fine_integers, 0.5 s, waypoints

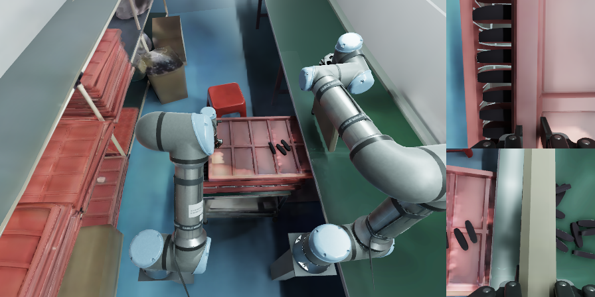R 590 -441 539, 16 -19 -97, 9 -97 21, 25. L 577 107 164, -1 0 -100, 1 -100 0, 21. Camera -158 44 1292, 55 0 -84, -3 -100 -1
58969,-44061,53867,29266,1531,2194,2506,57718,10717,16383,-31392,-140,163,2139

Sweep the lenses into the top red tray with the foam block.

60929,-64106,54051,29244,1125,2270,5,57781,10998,16515,-31393,-144,104,33
